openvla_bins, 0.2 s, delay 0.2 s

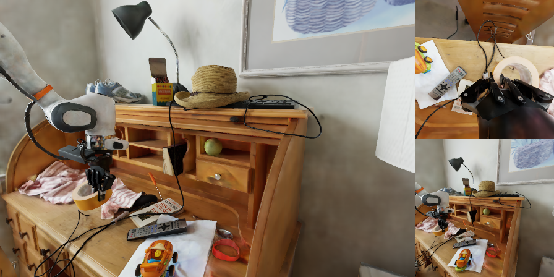R -375 199 705, -9 99 12, -86 -14 48, 22. Camera 454, 0 -98 -20

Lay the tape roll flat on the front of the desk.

104 143 142 115 129 135 0
